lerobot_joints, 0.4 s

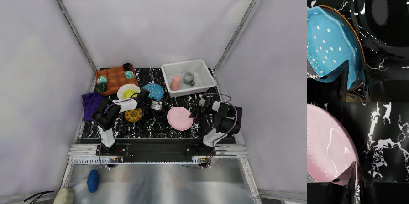R joints -18 96 43 -32 -41 -18, 251 -279 24, 28 60 -74, 12 -79 -60, 4. L joints -36 106 59 -3 12 70, 367 40 48, 39 -54 -75, -81 17 -55, 19. Camera -178 15 971, 51 0 -86, 0 -100 0
{"right_j1.pos": -18.3, "right_j2.pos": 95.8, "right_j3.pos": 43.1, "right_j4.pos": -31.8, "right_j5.pos": -41.5, "right_j6.pos": -17.7, "right_grip.pos": 5, "left_j1.pos": -35.7, "left_j2.pos": 105.8, "left_j3.pos": 58.8, "left_j4.pos": -2.9, "left_j5.pos": 12.3, "left_j6.pos": 70.1, "left_grip.pos": 23}

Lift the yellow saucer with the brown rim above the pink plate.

{"right_j1.pos": -18.3, "right_j2.pos": 87.8, "right_j3.pos": 40.4, "right_j4.pos": -31.5, "right_j5.pos": -41.1, "right_j6.pos": -17.2, "right_grip.pos": 0, "left_j1.pos": -42.7, "left_j2.pos": 86.7, "left_j3.pos": 41.4, "left_j4.pos": 2.6, "left_j5.pos": 0.9, "left_j6.pos": 60.7, "left_grip.pos": 35}
